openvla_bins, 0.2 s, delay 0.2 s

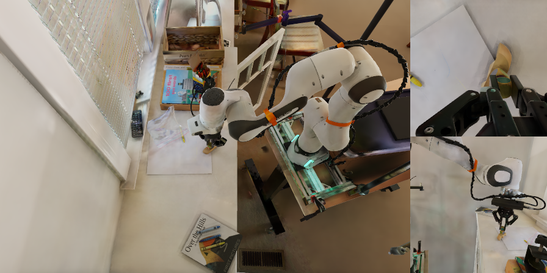R 25 32 1129, 0 46 89, 87 44 -23, 19. Camera 1080, 0 -46 -89

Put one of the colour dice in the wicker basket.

130 109 116 128 127 127 2
